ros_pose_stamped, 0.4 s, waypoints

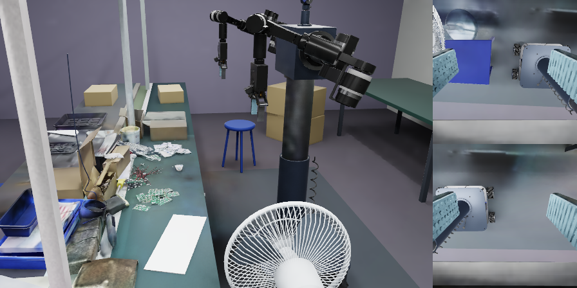R 371 -441 457, 1 0 -100, -3 -100 0, 84. L 372 437 460, 0 -1 -100, 3 -100 1, 84. Base. Camera 718 1804 865, -13 -93 -34, -99 14 0
right_pose: {position: {x: 0.3711, y: -0.4411, z: 0.4569}, orientation: {x: -1.000, y: 0.013, z: -0.004, w: 0.001}}
right_gripper: {position: 0.0844}
left_pose: {position: {x: 0.3722, y: 0.4367, z: 0.4595}, orientation: {x: 1.000, y: 0.014, z: 0.001, w: 0.003}}
left_gripper: {position: 0.0844}
base: {forward: 0.0000, left: 0.0000, turn_left: 0.000}

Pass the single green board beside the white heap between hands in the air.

right_pose: {position: {x: 0.3711, y: -0.4412, z: 0.4569}, orientation: {x: -1.000, y: 0.013, z: -0.004, w: 0.001}}
left_pose: {position: {x: 0.3725, y: 0.4368, z: 0.4595}, orientation: {x: 1.000, y: 0.013, z: 0.001, w: 0.002}}
base: {forward: 0.0201, left: -0.0019, turn_left: 0.000}
